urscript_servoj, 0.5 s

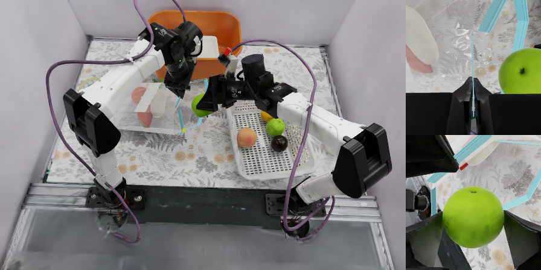R joints 35 84 62 -9 -32 21, 273 12 207, 29 85 -45, 66 -51 -55, 78. L joints -36 104 109 -77 -4 -18, 297 92 214, 29 -13 -95, -30 -95 4, 1. Camera -180 20 853, 46 0 -89, 4 -100 2
servoj([0.6133, 1.4682, 1.0844, -0.1628, -0.5558, 0.3600]) # right
rq_move(40) # right
servoj([-0.6325, 1.8150, 1.9105, -1.3503, -0.0709, -0.3153]) # left
rq_move(251) # left

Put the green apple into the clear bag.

servoj([0.6901, 1.6413, 1.0248, 0.1360, -0.4523, 0.4219]) # right
rq_move(151) # right
servoj([-0.6325, 1.8150, 1.9105, -1.3503, -0.0701, -0.3153]) # left
rq_move(255) # left
